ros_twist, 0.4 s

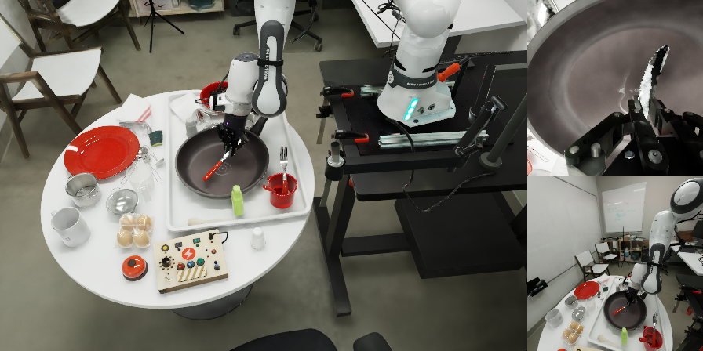R 527 -56 58, 23 20 -95, -73 69 -3, 15. Camera 513 874 1072, -7 -63 -78, -99 12 -1

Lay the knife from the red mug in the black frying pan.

twist: {linear: {x: 0.000, y: 0.000, z: -0.024}, angular: {x: 0.00, y: 0.00, z: 0.00}}
gripper: {position: 0.000}
